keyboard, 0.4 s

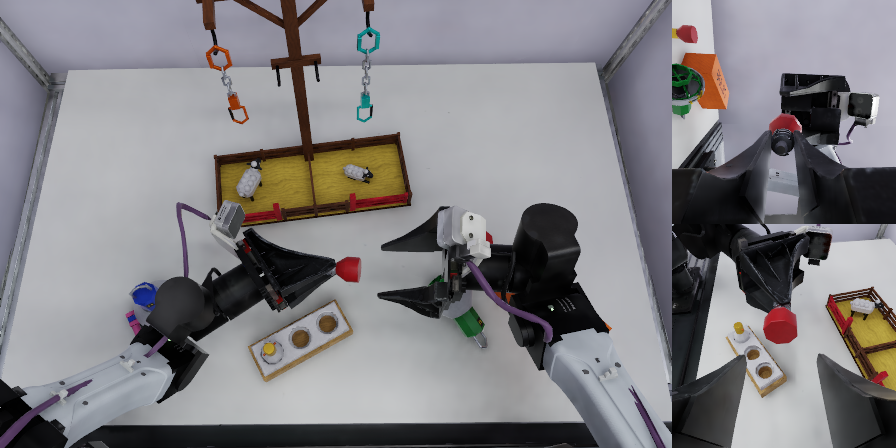R 58 664 199, -99 9 10, 10 1 99, 63. L -30 681 212, 83 -2 55, -7 -99 8, 20. Camera 899, -2 93 37, 100 2 0

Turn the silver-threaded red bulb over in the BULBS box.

R> a11 f4 i4 e1 l1 L> r1 x20
